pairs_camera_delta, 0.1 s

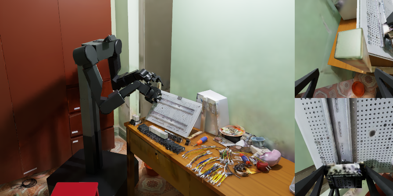R 76 0 2034, 57 36 73, -52 85 -2, 70. L 86 -72 2150, 73 68 -6, -61 61 -51, 99. Camera 874, 0 -94 -34

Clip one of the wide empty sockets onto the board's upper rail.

R: position x=-1 y=-2 z=+2 rotation rx=+0.6 ry=+0.3 rz=+0.4 grip=-15
